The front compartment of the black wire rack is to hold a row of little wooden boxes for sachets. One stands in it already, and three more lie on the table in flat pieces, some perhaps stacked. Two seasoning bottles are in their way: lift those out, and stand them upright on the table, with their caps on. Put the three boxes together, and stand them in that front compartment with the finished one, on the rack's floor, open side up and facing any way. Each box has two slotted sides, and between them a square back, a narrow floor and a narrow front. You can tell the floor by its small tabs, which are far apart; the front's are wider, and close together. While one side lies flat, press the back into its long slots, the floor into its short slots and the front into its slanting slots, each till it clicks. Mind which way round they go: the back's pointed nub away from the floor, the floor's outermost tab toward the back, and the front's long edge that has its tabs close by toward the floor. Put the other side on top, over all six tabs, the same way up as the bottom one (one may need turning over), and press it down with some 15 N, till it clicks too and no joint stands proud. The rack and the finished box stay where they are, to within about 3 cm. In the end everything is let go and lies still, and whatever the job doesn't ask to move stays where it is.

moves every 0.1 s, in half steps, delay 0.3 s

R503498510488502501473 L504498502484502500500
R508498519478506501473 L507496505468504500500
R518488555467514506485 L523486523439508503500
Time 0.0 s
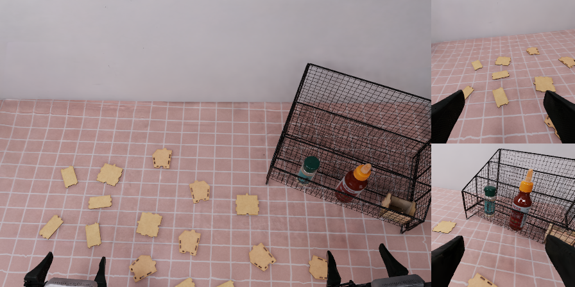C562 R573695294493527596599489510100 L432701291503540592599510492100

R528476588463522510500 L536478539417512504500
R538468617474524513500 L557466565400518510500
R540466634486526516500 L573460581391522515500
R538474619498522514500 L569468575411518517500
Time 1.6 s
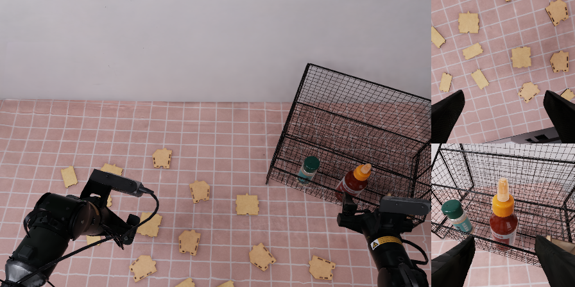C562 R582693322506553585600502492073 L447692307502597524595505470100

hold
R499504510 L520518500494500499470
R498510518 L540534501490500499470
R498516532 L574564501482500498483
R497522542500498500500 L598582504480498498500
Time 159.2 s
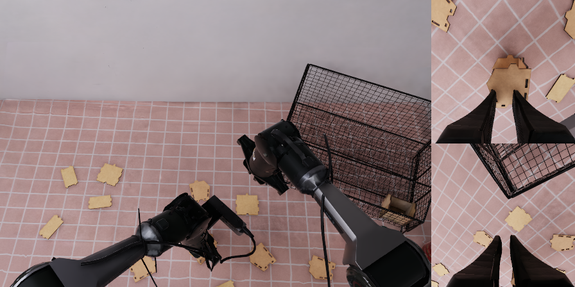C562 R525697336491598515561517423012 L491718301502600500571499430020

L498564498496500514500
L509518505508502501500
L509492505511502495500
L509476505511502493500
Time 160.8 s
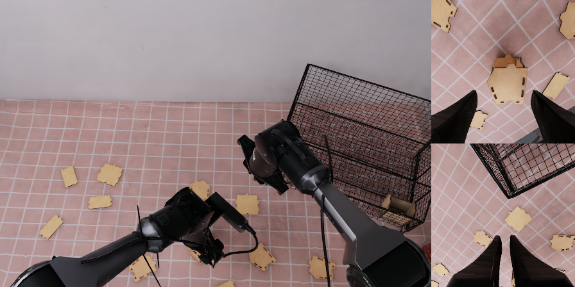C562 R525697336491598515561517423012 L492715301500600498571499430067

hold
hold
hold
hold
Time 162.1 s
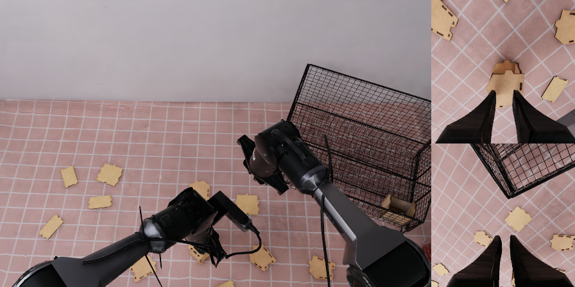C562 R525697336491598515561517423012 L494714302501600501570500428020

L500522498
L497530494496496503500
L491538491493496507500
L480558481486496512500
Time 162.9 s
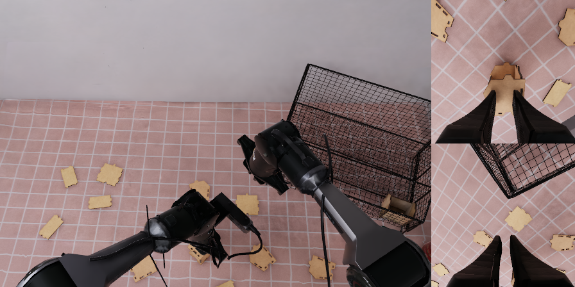C562 R525697336491598515561517423012 L495717303500600501570500428020

L443608453480498532500
L429610439474498531500
L412614425468496530500
L421620434462496528500
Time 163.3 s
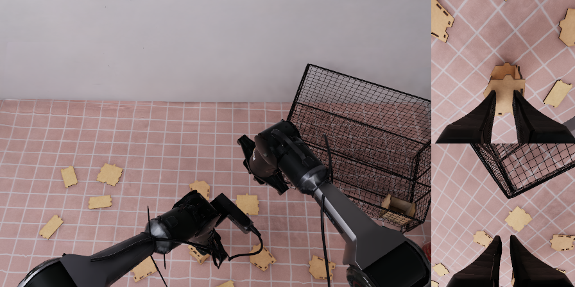C562 R525697336491598515561517423012 L495717303499600502570502428020

L431626441458496527500
L452628460462496528500
L471632476468498528500
L471632476476498531500
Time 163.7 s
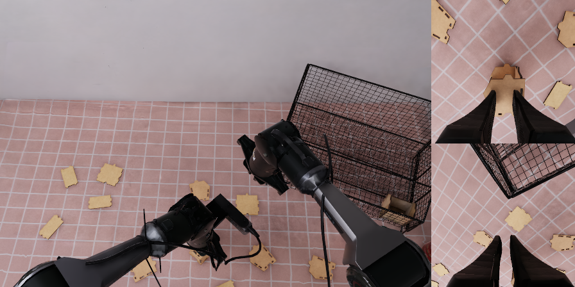C562 R525697336491598515561517423012 L495717303504600503570499428020

L472632479484498532500
L452630462488498533500
L434628444485498537500
L422622432478498532500
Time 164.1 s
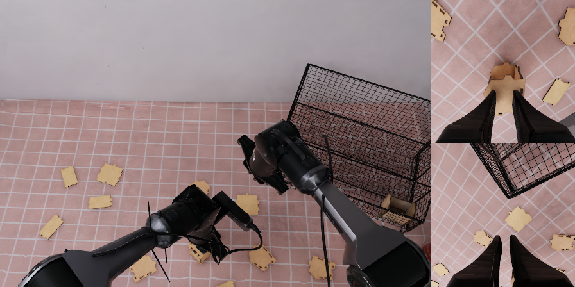C562 R525697336491598515561517423012 L495718303499600497570499428020

L409616422470496529500
L418620430465496526500
L427624437459496525500
L447628455461496525500
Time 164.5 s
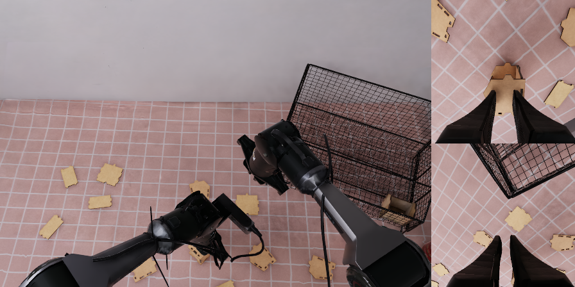C562 R525697336491598515561517423012 L495717303500600504570503428020

L461630469467498526500
L471632476474498531500
L478632483484498530500
L461626471488498533500
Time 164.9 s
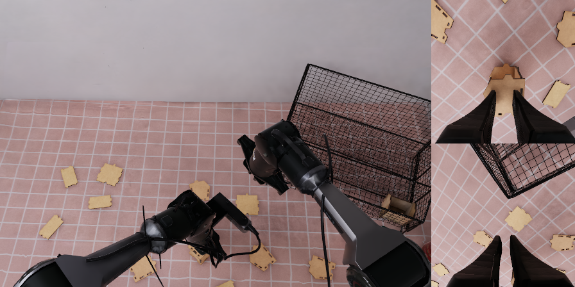C562 R525697336491598515561517423012 L495718303502600500570498428020

L447620455490498533500
L463572471494498517500
L482524486496498502500
L489496493496498498500
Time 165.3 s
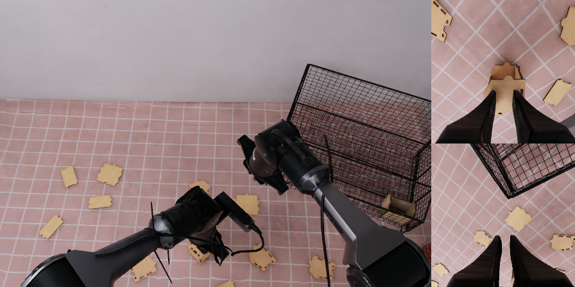C562 R525697336491598515561517423012 L495718303497600500570502428020

L496474498497498494500
L491480495495496495500
L491484495494496497500
L493492493
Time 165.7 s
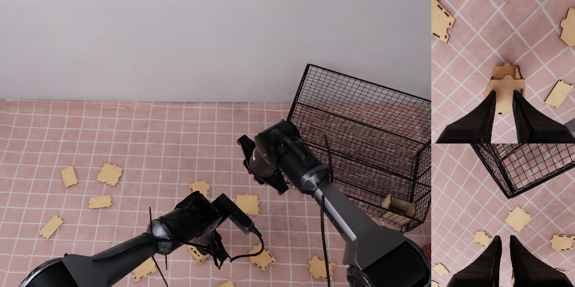C562 R525697336491598515561517423012 L495717303499600502569503428020

L493498493
L493500493496498500540
L495500493496498500540
L495502491496498500534
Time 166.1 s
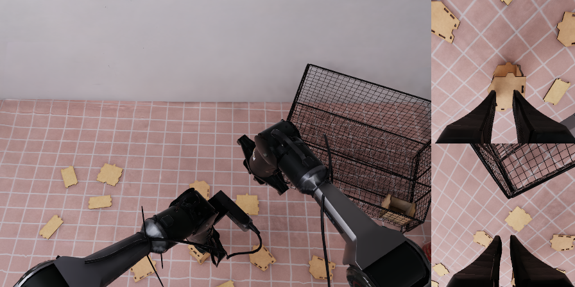C562 R525697336491598515561517423012 L494715303501600503570502428020

L493504491494496501515
L495504491494498501505
L495504493
L497504496
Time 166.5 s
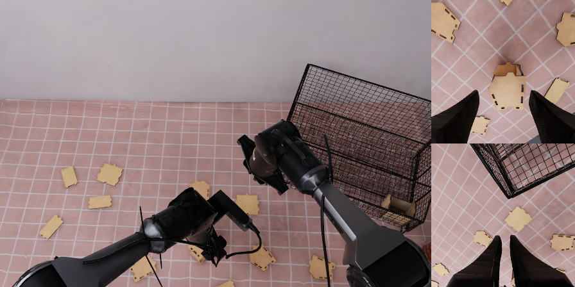C562 R525697336491598515561517423012 L494714303501600502570501428067

L496504498
L498504498
hold
hold
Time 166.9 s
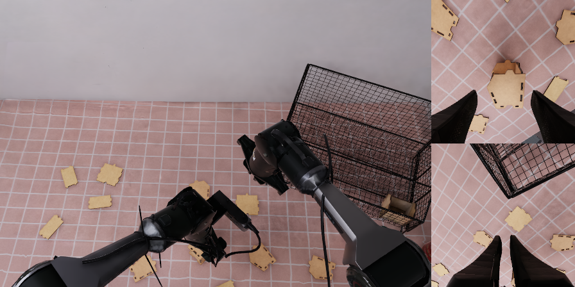C562 R525697336491598515561517423012 L494714302501600501570500429067

hold
L498504498500498500460
L495504493500498500460
L493506489500498500466
L492506487502498500486
L497502490502498498495
L502500496
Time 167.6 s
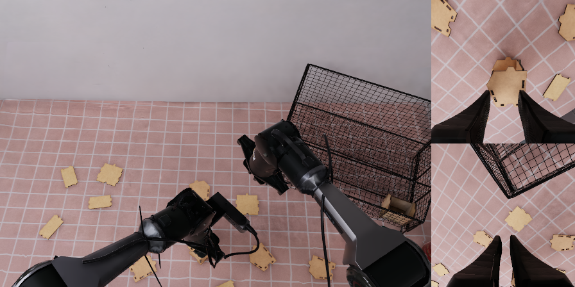C562 R525697336491598515561517423012 L492716301499600499570500429025

L508498503504500497500
L508500503504500497500
L510502503
L510508503
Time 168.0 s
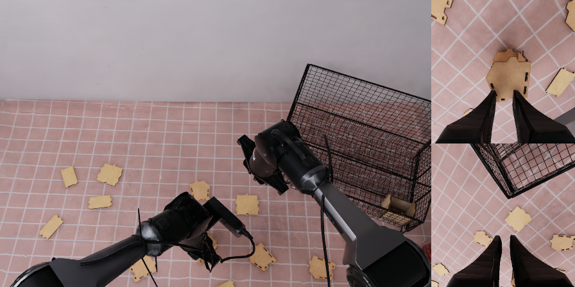C562 R525697336491598515561517423012 L490717299498600498571500429020

L508516501502500498500
L504524498500500500500
L497548494498500504500
L491570489493500509500
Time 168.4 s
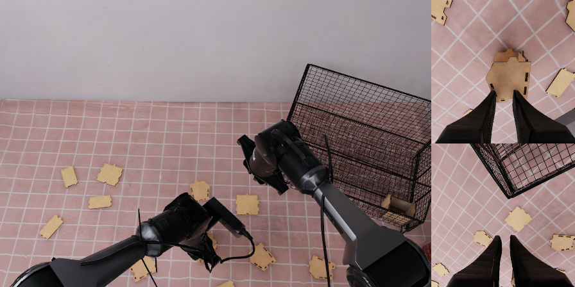C562 R525697336491598515561517423012 L490717299498600498571500429020

L486586484492500513500
L482600484492500517500
L475600477492500519500
L467608470491500523500
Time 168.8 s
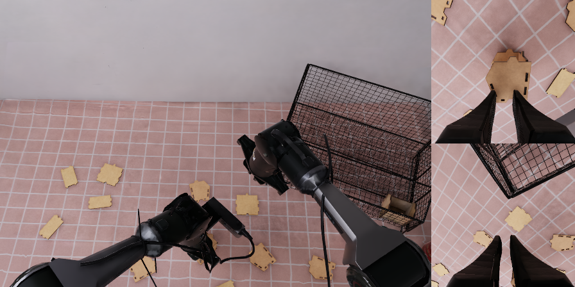C562 R525697336491598515561517423012 L490717299498600499571500429020

L451612456485500522500
L435616442477498523500
L445622453474498519500
L454628462470498516500
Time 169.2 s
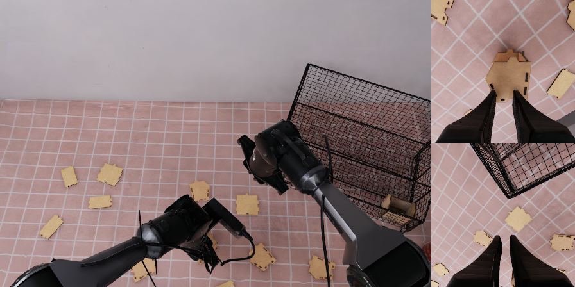C562 R525697336491598515561517423012 L490717299498600500571502429020

L476632481476498517500
L498634500484500516500
L500636500489500521500
L502636502496500520500
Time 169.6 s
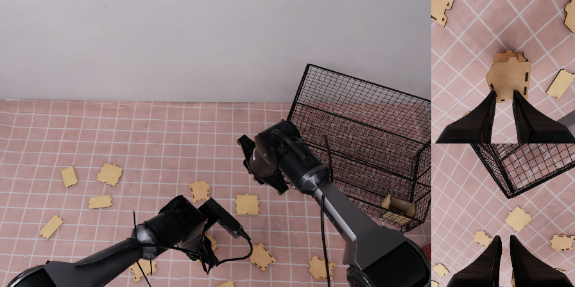C562 R525697336491598515561517423012 L490718299502600499571498429020

L482634484497500524500
L460632463495500528500
L447626451487500523500
L433620439479500520500
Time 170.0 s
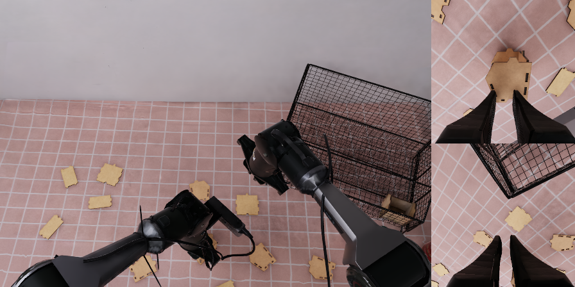C562 R525697336491598515561517423012 L490717299496600497571500430020

L442624451476500517500
L451626458470498516500
L471630474474500517500
L489634493480500516500
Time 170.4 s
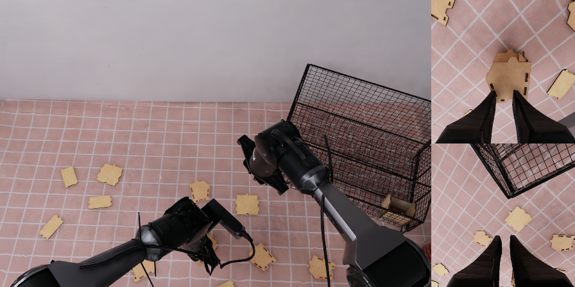C562 R525697336491598515561517423012 L490718299500600501571501430020

L498634500488500519500
L507636509496500518500
L491630493497500522500
L475624477499502524500
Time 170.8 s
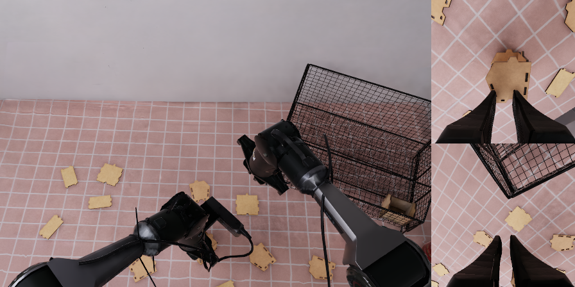C562 R525697336491598515561517423012 L490718299500600497571498430020

L488576486503500510500
L500528496504500498500
L505498505503500492500
L511470511503500490500
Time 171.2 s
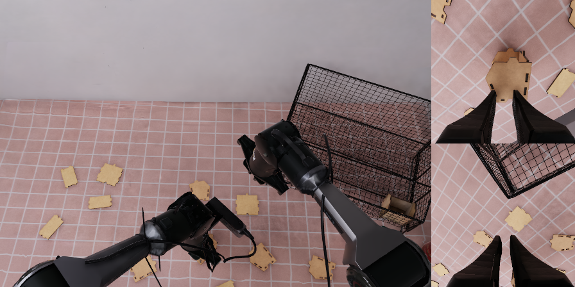C562 R525697336491598515561517423012 L490717299496600498571502430020

L509478509501502492500
L512480514501502494500
L514482516503502494500
L512486516
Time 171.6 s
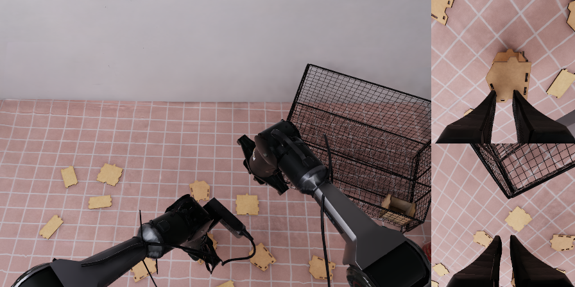C562 R525697336491598515561517423012 L491717300498600499571501430020

L509492511502500498540
L507494507502500498540
L505496507502500498535
L505498505502500498515
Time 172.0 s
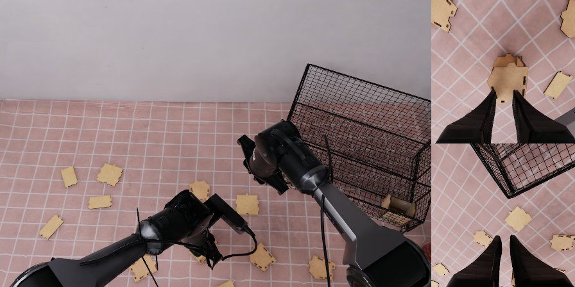C562 R525697336491598515561517423012 L492715301500600500571500429033

L505498505502500498505
L505498505
L503498504
L502500502
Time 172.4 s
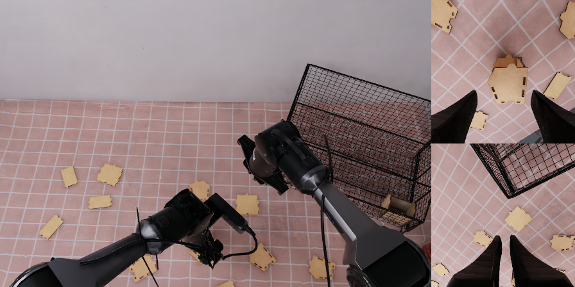C562 R525697336491598515561517423012 L492715301500600500571500429067

L502500502
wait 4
L502502498500500502460
L504502498500500502460
L506506497500500502466
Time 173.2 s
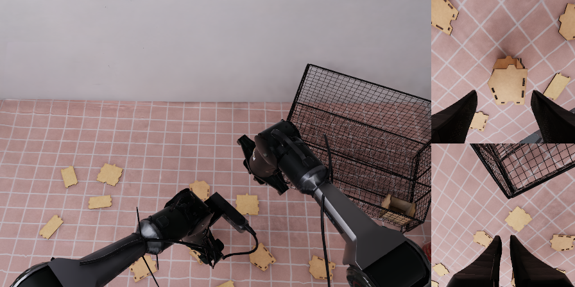C562 R525697336491598515561517423012 L492715301500600500571500429067

L507506493500500500485
L507506493500500500495
L505506495
L502508498
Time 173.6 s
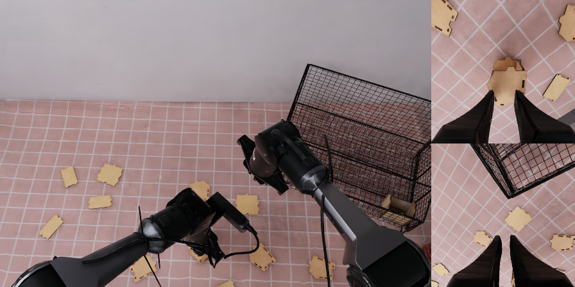C562 R525697336491598515561517423012 L493715301500600500571500429020

L502510498
L502512498
L500516496
L498524496500498502500
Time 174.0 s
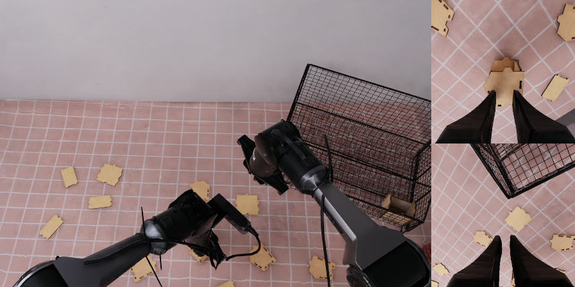C562 R525697336491598515561517423012 L494716301500600500570500429020

L497532494498498504500
L491552491495498507500
L487576488493498509500
L484594486492498513500
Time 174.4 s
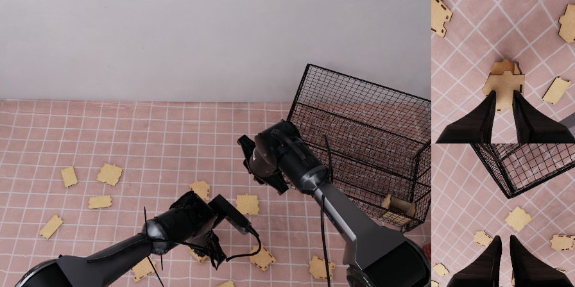C562 R525697336491598515561517423012 L494717301500600500571500429020

L482610486492500517500
L476612481494500519500
L469620474491500521500
L450624460485498522500
L434628446477498521500
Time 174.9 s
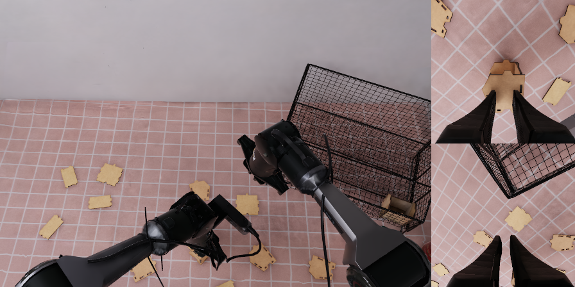C562 R525697336491598515561517423012 L494717301500600501571501429020

L445636457476498517500
L455644468472498515500
L479646489478498513500
L503650508486500512500
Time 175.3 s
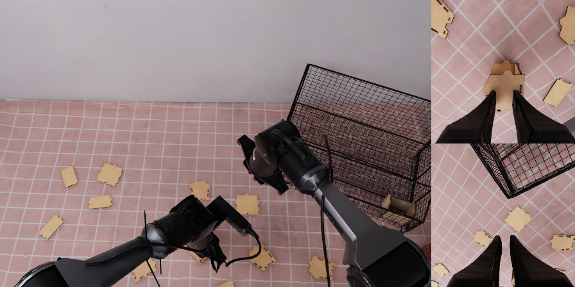C562 R525697336491598515561517423012 L494717301501600503571501429020

L507650511494500515500
L509652511500500516500
L487650490500500520500
L463648469495500524500
